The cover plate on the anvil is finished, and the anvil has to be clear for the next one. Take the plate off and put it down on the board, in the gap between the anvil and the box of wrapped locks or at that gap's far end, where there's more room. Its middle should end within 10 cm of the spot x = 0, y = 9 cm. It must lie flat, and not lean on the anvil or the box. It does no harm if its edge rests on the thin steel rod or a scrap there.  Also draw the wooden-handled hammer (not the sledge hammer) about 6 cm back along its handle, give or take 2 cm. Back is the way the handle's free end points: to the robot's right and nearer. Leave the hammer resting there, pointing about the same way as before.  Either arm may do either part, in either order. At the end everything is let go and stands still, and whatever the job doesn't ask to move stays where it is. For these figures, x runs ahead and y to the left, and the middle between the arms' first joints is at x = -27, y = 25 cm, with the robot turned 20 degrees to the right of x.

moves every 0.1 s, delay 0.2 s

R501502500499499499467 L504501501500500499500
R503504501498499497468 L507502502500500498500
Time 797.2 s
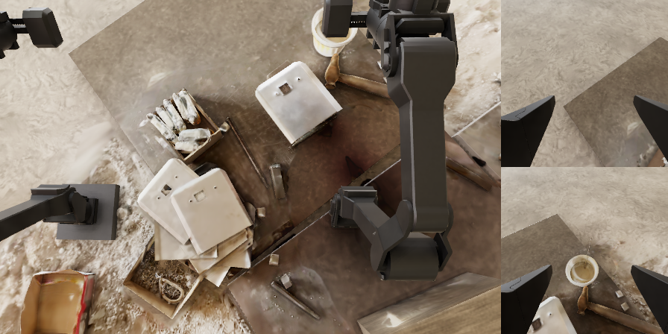C579 R546639355496561579600501505087 L387644354501564577600498501087

R506509502495497494483 L516504506499499495500
R509513502493495492505 L523506508499498492500
R513518501490492489500 L535509509499498489500
R515522501488490488500 L542510510498498487500
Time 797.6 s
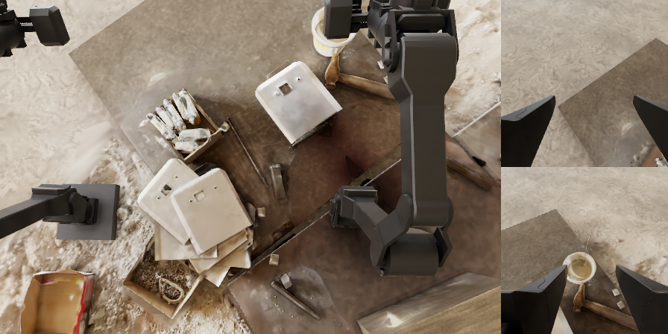C579 R548641356497565576600496507054 L392645355504564576600493501086

R516524501486487487500 L551514509496497485500
R518526499485486487500 L556514506496496483500
R518526497485484487500 L560515501496496483500
R518527496485484489500 L561516498495497483500
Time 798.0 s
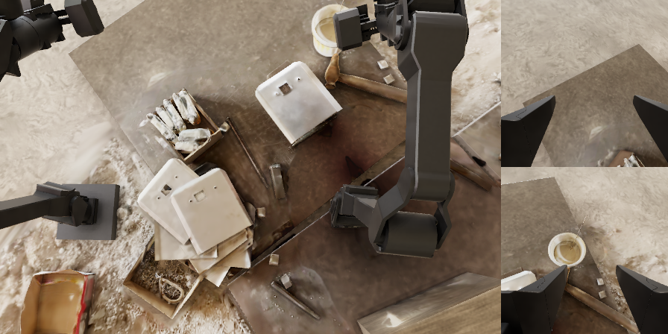C579 R554650356498577564595482525053 L410650359513565575597475505086

R517525495485483491500 L562517492495497484500
R517525494485483492500 L562517489494496484500
R517524493486482494500 L561517483493496484500
R517523491486481496500 L561518479493497484500
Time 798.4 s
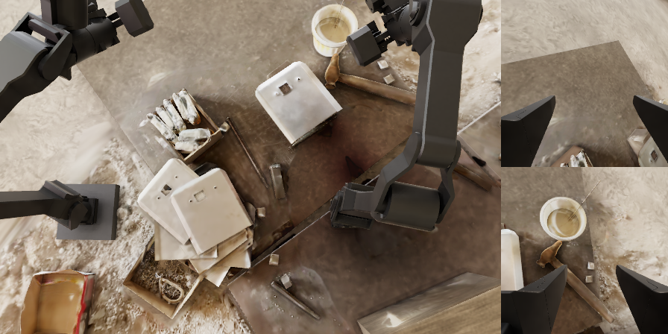C579 R561661354497589546583477550053 L435656358524565572588454512086

R516522490487481498500 L561518473493497485500
R515521490488481499500 L560518470492496485500
R514520489489481500500 L558518464491496485500
R514520488489481501500 L556518460491497485500
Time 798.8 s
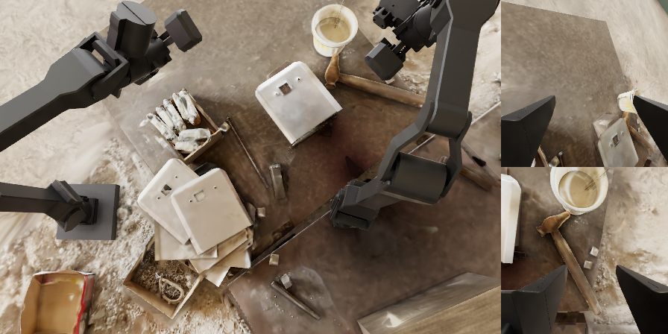C579 R567670350492596527566485574053 L460663350534566567576438521086

R512517488490482503500 L550517459491497487500
R511516488492484504500 L545517458491497488500
R509512491494487504500 L534513465492498490500
R507509493496489504500 L526510470494498492500
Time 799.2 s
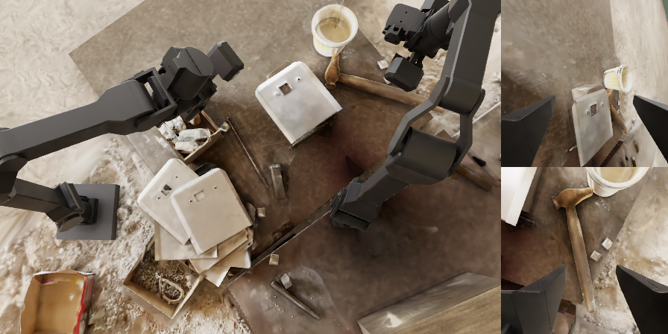C579 R573677346484598510544498590053 L482671334544566561562428533086

R504506495497493503500 L516507481496499495500
R503504496498496502500 L510504487497499497500
R502501499 L504502495
L501500499
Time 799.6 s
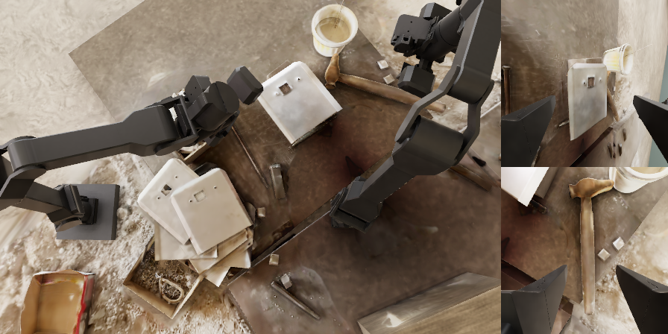C579 R575680343478598502532505595053 L492675324549566558553425540086

L500499501
hold
hold
hold
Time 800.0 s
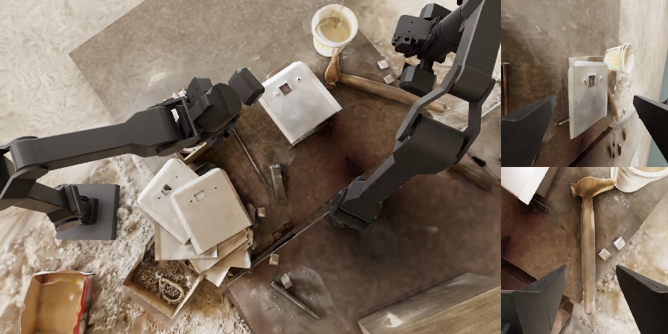C579 R575681343478598501531506595053 L492675324549566557553426541086

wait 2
R502504499 L503504502
R504509498 L505508505
R510521496500499500500 L511517510501500500500
R514529495 L516522514
R516537494 L519525516
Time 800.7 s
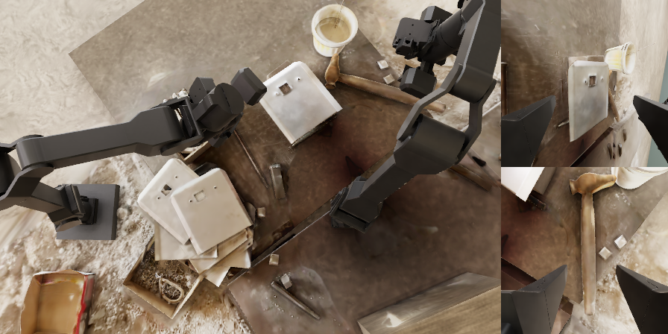C579 R576682342478598501531506595053 L493676324549566557553425541086

R518540493501499500500 L520526517501501500500
R515539493 L517522515
R511536496 L514518511
R503529499 L512512508
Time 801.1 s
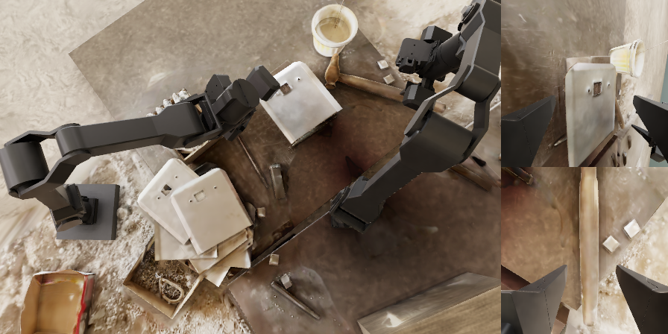C579 R583698340478597502530505595053 L500688332549565558553425539086

R499523500 L512510507
R497517501 L510509506
R497515501 L508508506
R498508500 L504504503
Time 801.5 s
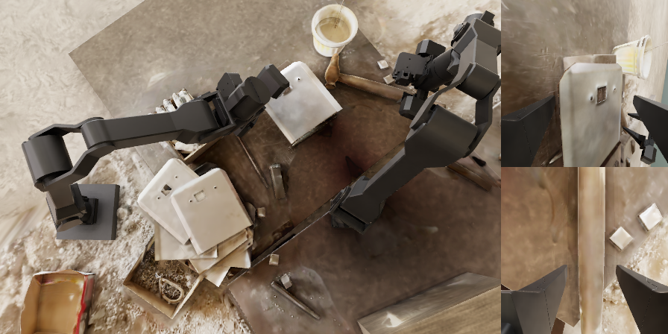C579 R584708339478597502530505595053 L505693335549565558553425539086

R499503500 L502501500
hold
hold
hold
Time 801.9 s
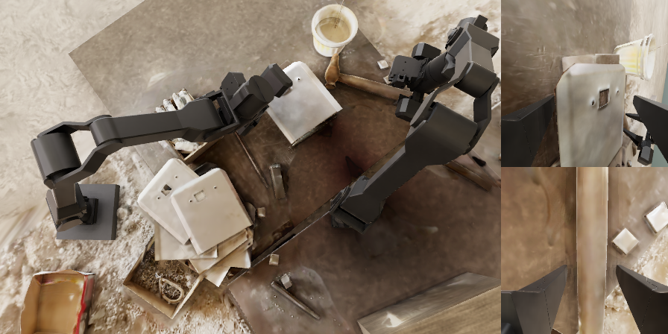C579 R584711339478597502529504595053 L507695336549565558553425539086

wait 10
R500500500500499500460 L500500501500500500460
R500500500500499500460 L500501500500501500460
R500500500500499500461 L500500500500500500460
R500500500500500500474 L500500500500500500460
R500500500500500500474 L500499500500500500471
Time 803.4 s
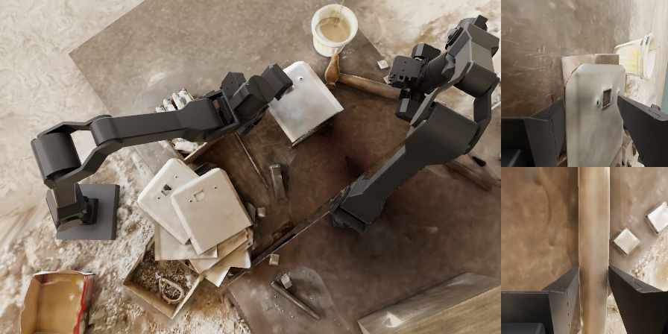C579 R584711339478597502529505596027 L507695336549565558553425539040

R500500500500500500474 L500500500500500500478
L498504499499500501487
L498507498499501502489
L498507498499501502489
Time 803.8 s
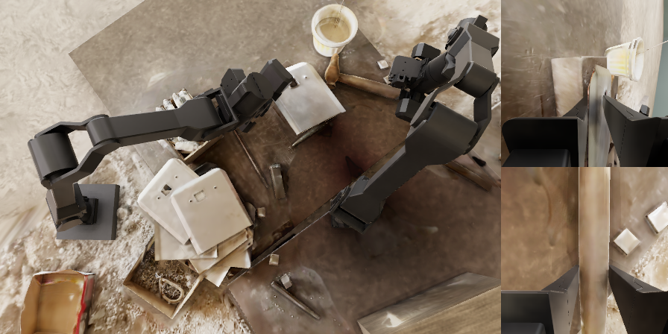C579 R584711339478597502529505596027 L507691337551562560550422538012

L498506498499501502489
L497508498
L496506496
L494506495
L492504495
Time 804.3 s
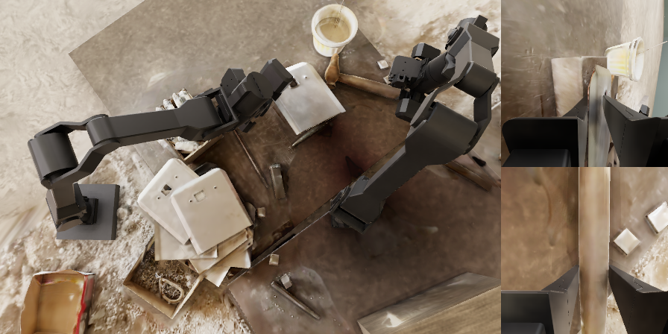C579 R584711339478597502529505596027 L507691337551562560550422538012

R503500499 L493502494
R506500498 L494500495
R512499496 L495499495
R516499494 L495496497
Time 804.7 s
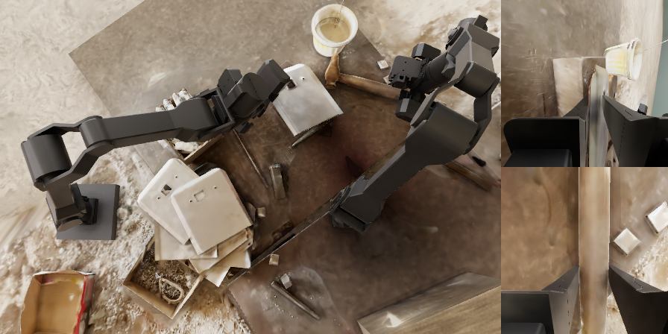C579 R584711339477597502529505596027 L506689336551562560550422538010

R520499493 L498490497
R521499492 L499485499
R520499493499499500490 L499479498
R519499493 L499476497500500501493
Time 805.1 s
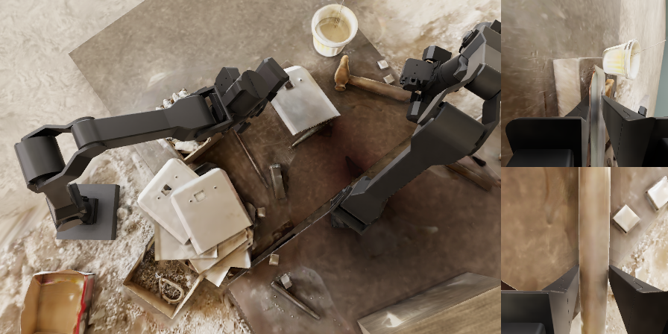C579 R591711337478597502529504596027 L505686335550564559552424539008

R514499496 L497475497500500501494
R509499497 L495475496
R505499499 L494481496
L495486497
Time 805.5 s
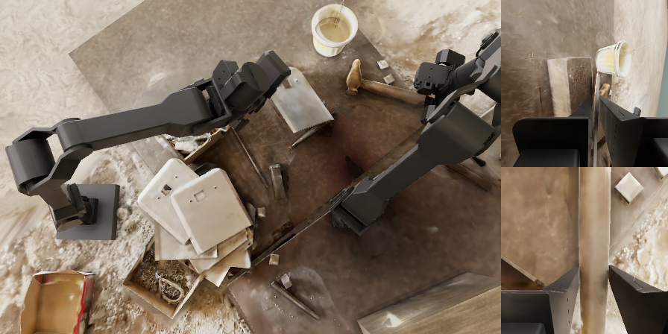C579 R598711335478597501528505596027 L504677334549565558554425539003

L497493498
L499496499
hold
hold
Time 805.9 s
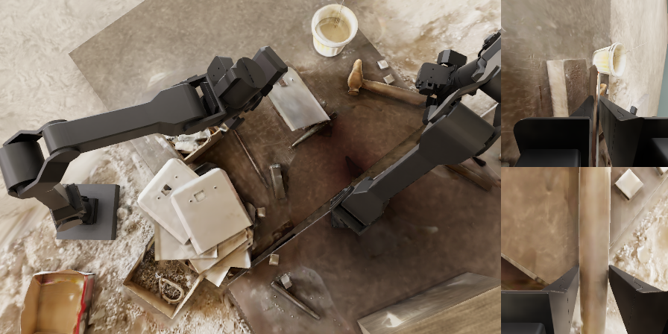C579 R598711335478597501528505596027 L502673333548566558554425539003

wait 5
R500500500500500500528 L496499504500502500497
R500500500500500500528 L492497510499503500497
R500500500500500500526 L482494520499505501497
R500501499500500500506 L475490528499507501497
R500496499 L467491536499509502497
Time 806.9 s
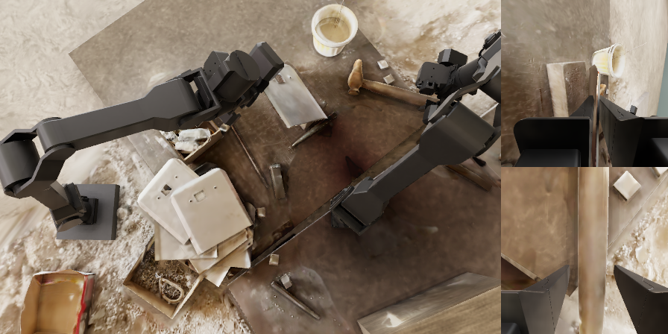C579 R598711335477597502528505596052 L500672336550566556555426538003

R500491499 L464491540499510502497
R500481501 L463497541498511503497
R499474501 L463501542499512503497
R496466502 L464510539499512503497
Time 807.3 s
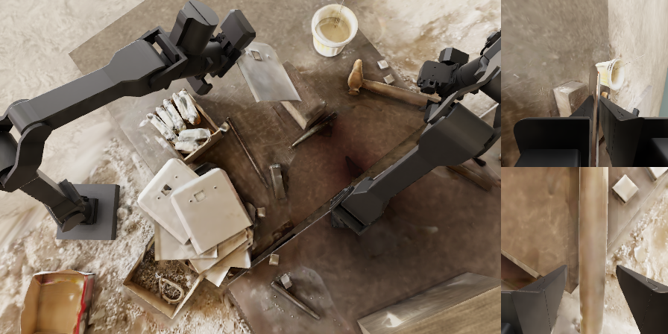C579 R598708335477597502528505596054 L486668350555568548561428533003

R492462502 L466518537499511503497
R490464503 L475529529499508502497
R490467503 L482537521499505501497
R493476502 L488540512
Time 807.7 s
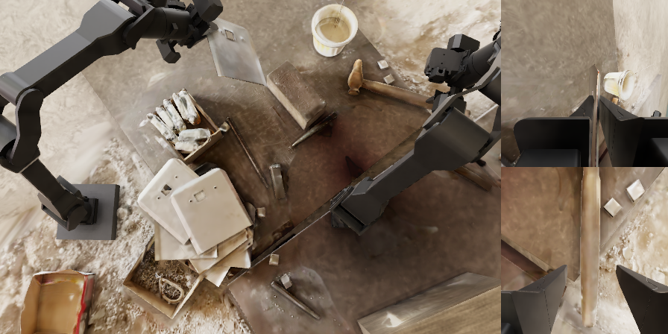C579 R596695336477597502528505596054 L472673365559571538568431525003

R496484501 L491536510
R498494501 L495526506
R499498500 L499517502
L500512500
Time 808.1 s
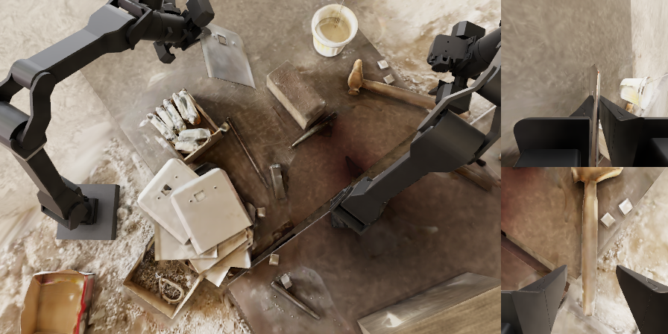C579 R594687337477597501528505596054 L467686369560572535568431524003

L500510500
L500507500
L500504500
L500503499
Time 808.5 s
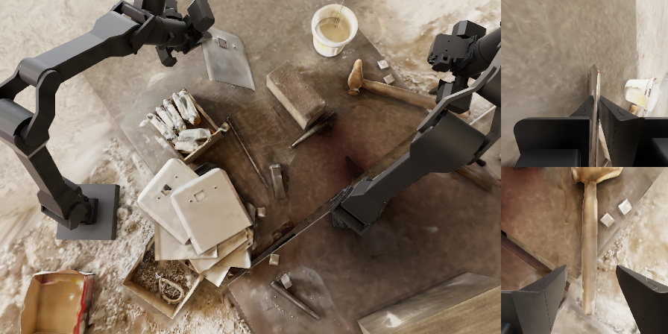C579 R594686336477597501528505596054 L466691370561571536568430524003

L500503499
L500503499
L500504499
L500504499
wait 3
L502501500500500500540
L504499501500500500540
L502501500500500501540
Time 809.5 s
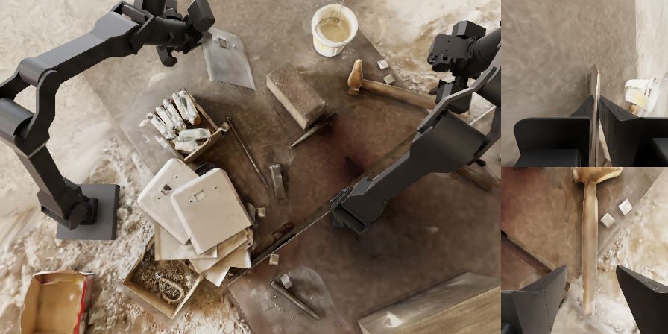C579 R594686336477597501528505596054 L466691370561571536568430523006

L501501501500500501540
L498506500500500502535
L498508500500500502525
L498512500499500504500
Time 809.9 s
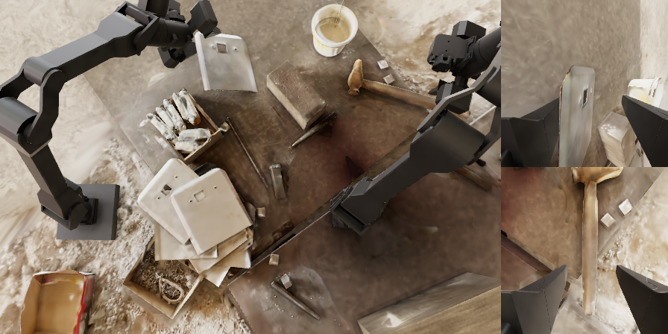C579 R594686336477597501528505596054 L467693369559573535569432524072

L499512501499500504500
L501512501499500505500
L502513501499500505500
L500514501499500505500
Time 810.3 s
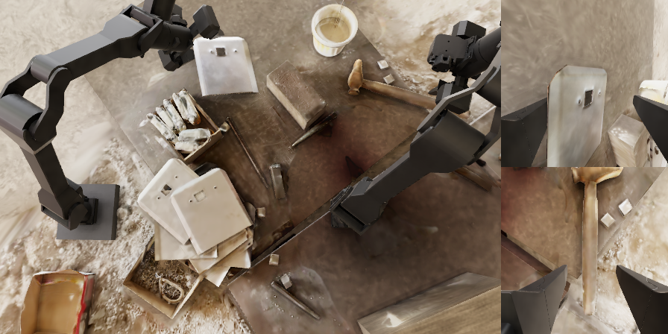C579 R594686336477597501528505596054 L466699369555576533573436525086

L499513501500500504500
L498510501500500503500
L499505501
L495501500
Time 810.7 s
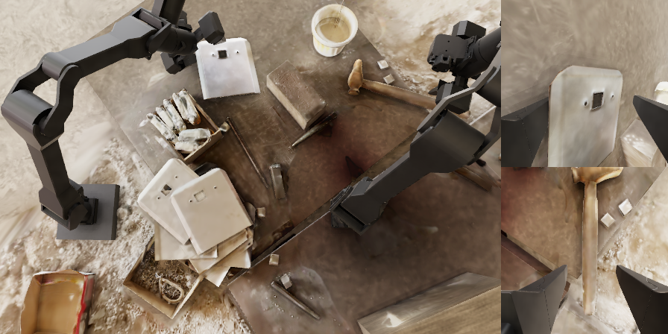C579 R594686336477597501528505596054 L466705369550580532577442526086

L492499499
L490500497
L490499498
L489499498
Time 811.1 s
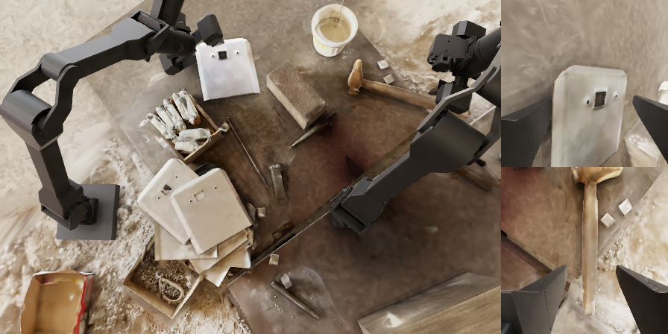C579 R594686336477597501528505596054 L464705368550580532577442525085

L489498498
L489488498
L492477498
L495462500
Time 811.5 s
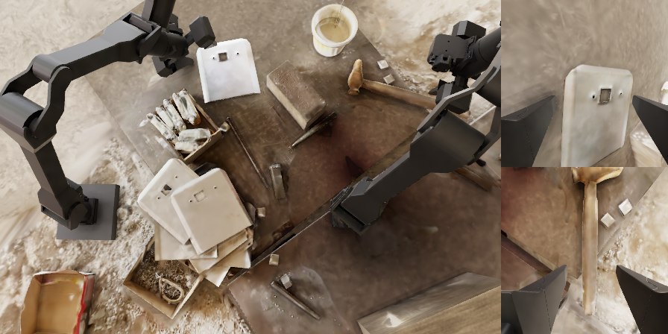C579 R594686336477597501528505596054 L460705367550581532578442526084

L498453500
L498453500
L498456501
L499468501
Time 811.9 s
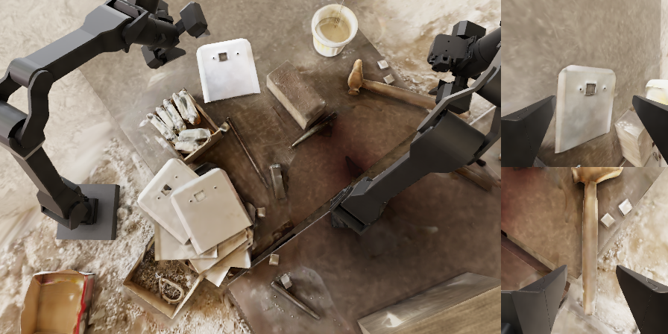C579 R594686336477597501528505596054 L458691367549581532577442526084

L500477501
L499489501
L500496500
hold
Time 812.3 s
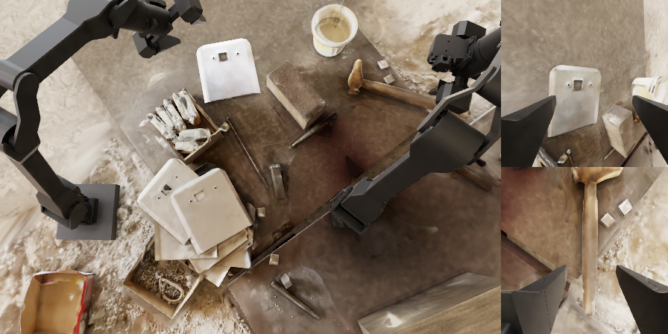C579 R594686336477597501528505596054 L458680367550581532577442526084

L500498501
L500497501
L500498501
L500498500
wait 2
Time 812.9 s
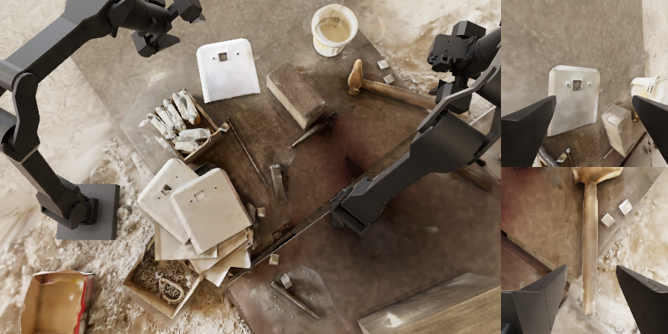C579 R594686336477597501528505596054 L458679367550581532577442526084

hold
hold
hold
hold
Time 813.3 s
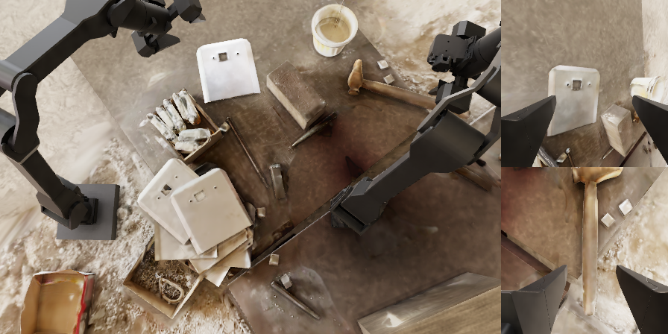C579 R594686336477597501528505596054 L458679367550581532577442526084

hold
hold
hold
hold
